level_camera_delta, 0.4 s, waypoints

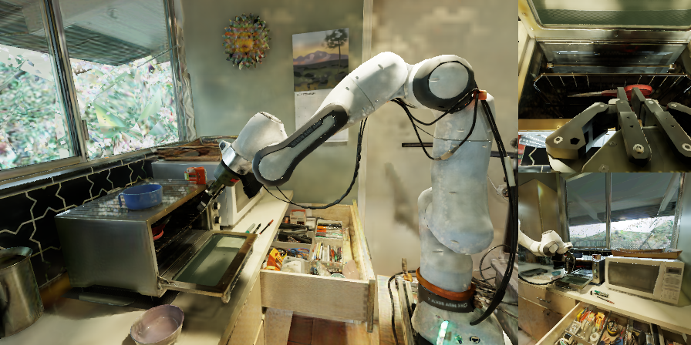R -187 275 787, -64 75 15, -23 0 -97, 14. Camera 508, -1 22 98, 100 5 0

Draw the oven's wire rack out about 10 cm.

R395580530507500527501
